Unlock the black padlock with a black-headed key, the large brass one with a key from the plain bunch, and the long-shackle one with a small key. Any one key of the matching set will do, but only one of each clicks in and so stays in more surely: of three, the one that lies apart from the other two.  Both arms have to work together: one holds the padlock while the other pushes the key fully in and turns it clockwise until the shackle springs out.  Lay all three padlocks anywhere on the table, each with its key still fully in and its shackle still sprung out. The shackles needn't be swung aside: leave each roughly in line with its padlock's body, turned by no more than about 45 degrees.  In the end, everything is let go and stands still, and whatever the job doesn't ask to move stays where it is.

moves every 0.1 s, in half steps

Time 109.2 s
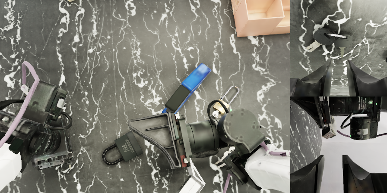C576 R489653271402500482500400500028 L452684260502600505597497524020

L509516499494502501500
L508514502494502501500
L509516504494502501500
L509516504494502501500
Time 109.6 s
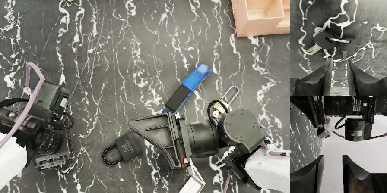C576 R489653271402500482500400501028 L452686259500600500597500524020

L511514507496502500500
L513512511496502500500
L514512513497502502500
L514514513496502500500
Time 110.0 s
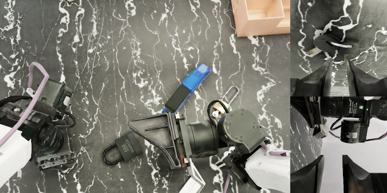C576 R489653271402500482500400501028 L452688258499600496597502524020

L500500500500500500500
L500500500500500500500
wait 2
L503494501505500497500
L503486501508500498500
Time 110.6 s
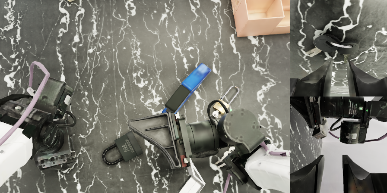C576 R489653271402500482500400501028 L452688258498600495597503524020

L507488505508502498500
L513488511508504498500
L516490519506504499500
L519492521505504497500
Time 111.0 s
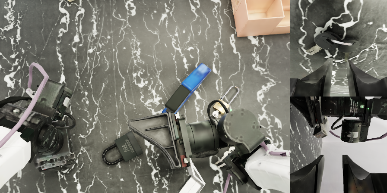C576 R489653271402500482500400501028 L452687258499600497597502524020

L518492519505504497500
L516492519505504497500
L514494515
L514494515
L514494515
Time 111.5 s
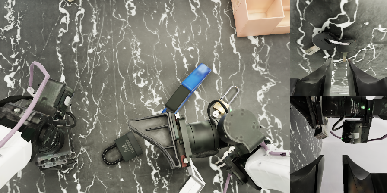C576 R489653271402500482500400501028 L452687258499600497597502523020

L514494515
L513496514
L507498508
L504500502
